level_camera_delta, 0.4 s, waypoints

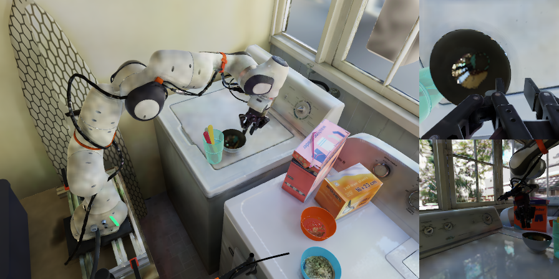R 165 798 867, -23 97 1, 95 23 20, 30. Camera 899, 0 70 72, 100 0 0

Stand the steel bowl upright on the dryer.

R489542503499500501501
